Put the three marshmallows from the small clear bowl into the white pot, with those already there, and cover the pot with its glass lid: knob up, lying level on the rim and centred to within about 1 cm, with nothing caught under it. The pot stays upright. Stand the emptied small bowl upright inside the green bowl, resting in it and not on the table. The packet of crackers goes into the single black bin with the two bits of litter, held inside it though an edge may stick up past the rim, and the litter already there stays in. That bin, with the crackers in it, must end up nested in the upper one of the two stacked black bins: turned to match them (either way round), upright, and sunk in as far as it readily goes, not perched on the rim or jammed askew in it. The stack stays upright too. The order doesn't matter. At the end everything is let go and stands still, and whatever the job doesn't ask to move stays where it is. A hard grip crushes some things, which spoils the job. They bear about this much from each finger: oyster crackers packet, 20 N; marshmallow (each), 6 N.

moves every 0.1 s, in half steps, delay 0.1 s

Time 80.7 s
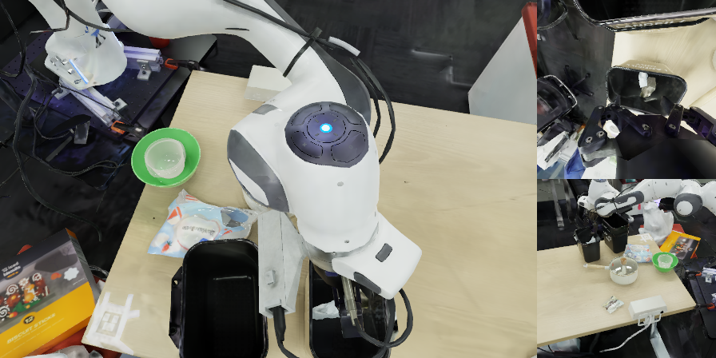C563 R528647268520595475499526597088e437570375

R512494662508492510500
R506494681508492511500
R500496687509492513500
R495500685508494514500
R493506682507494512500
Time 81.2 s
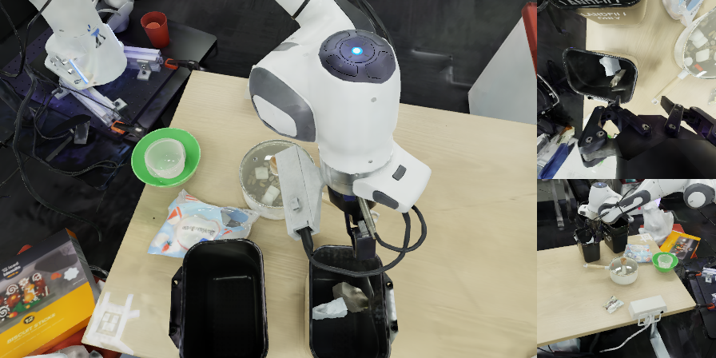C563 R534648295517597483491519598088e438556386

R494516677507494512500
R495524674507494512500
R497532668507494512500
R499538665507492512500
R502542661506492511500
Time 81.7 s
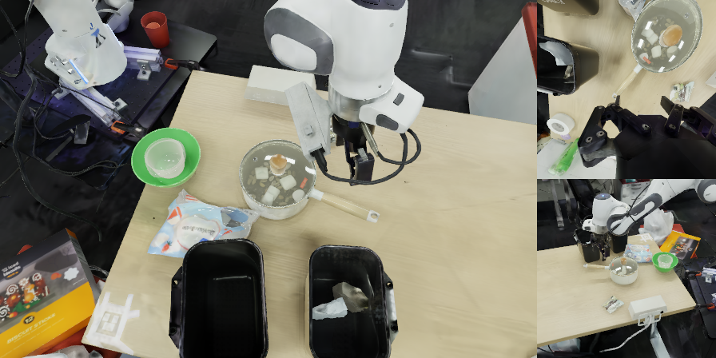C563 R537653333509599492483509598088e437545399

R504542657506492511500
R504548644503494510500
R507552633503496510500
R506564611501496506500
R508572594500498504500
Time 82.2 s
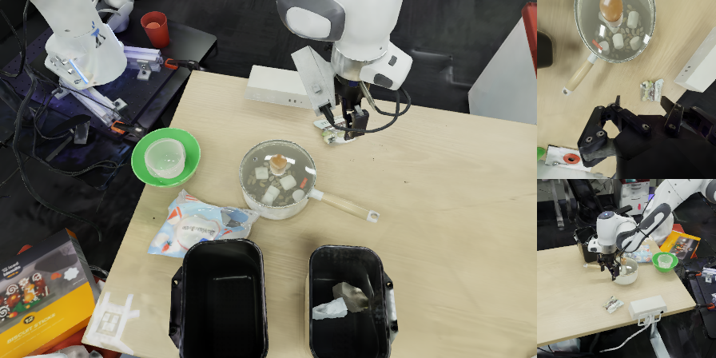C563 R538662364502600500476501597088e439543406

R509576570
R511578553497500504500
R512566534
R513552520
R515532506
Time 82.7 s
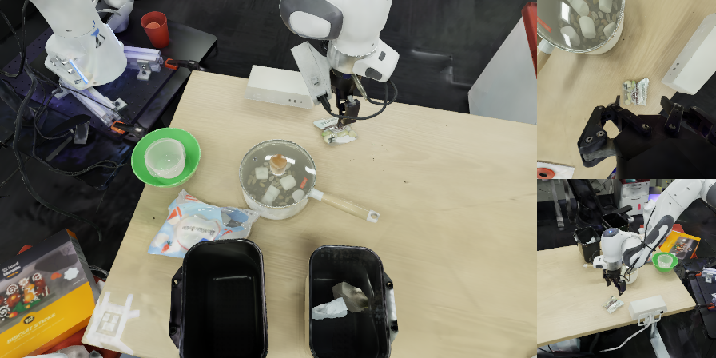C563 R538673379500600502474498596088e442545409

R514516497495502498500
R514508492495502498500
R513504491495502498500
R513504491495502498500
R513504491495502498500
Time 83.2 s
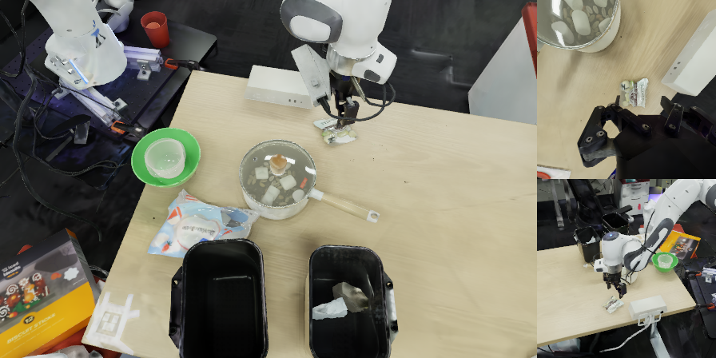C563 R538677380499600502474498596088e444547410

R511506492
R511506494
R508506498
R508504498
R505502497
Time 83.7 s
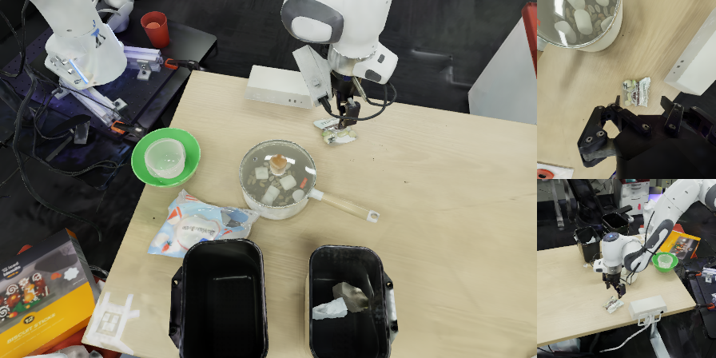C563 R539677379500600500474500597088e444547409

hold
hold
hold
R497498499
R496498500
R496498500
R496498500
R496498500
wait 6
R496508500
R496518500
R495542498
R495564498
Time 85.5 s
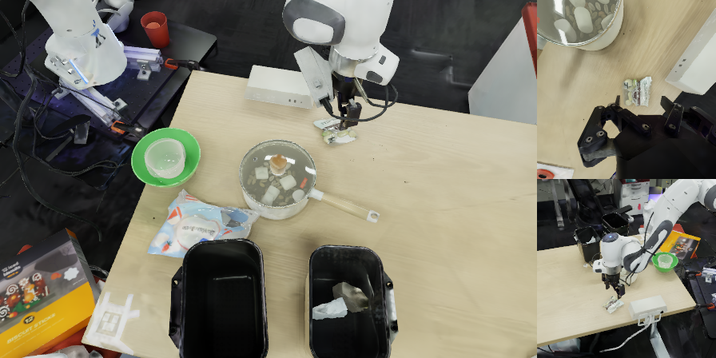C563 R540678379500600500475500597088e445548409

R499582498
R504590498
R508584498
R511572496
R515550494
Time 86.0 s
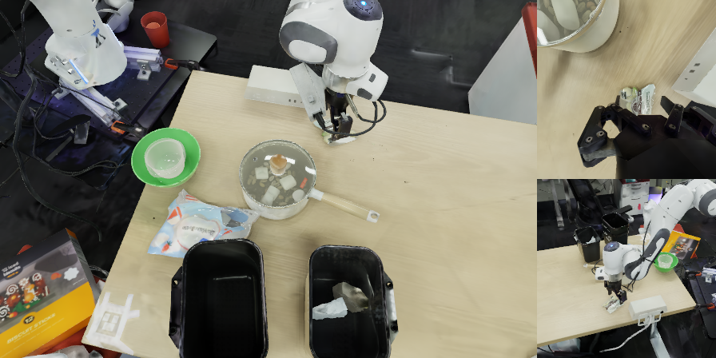C563 R537691380498600501475499597088e449553408

R519534494
R519520494
R519512494
R517508493
R517508493
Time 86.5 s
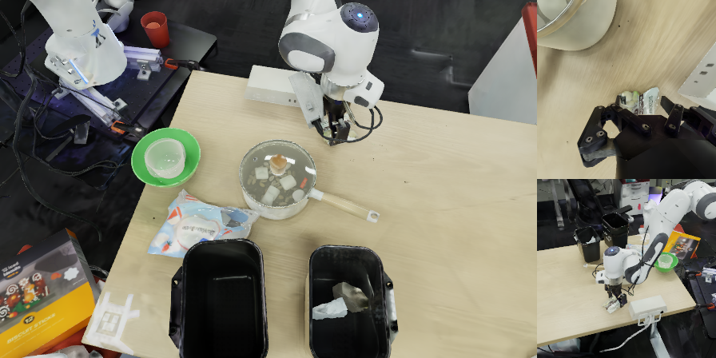C563 R537695380498600501474499597088e450556407

R515508494
R515508494
R513508495
R510508497
R506504499
hold
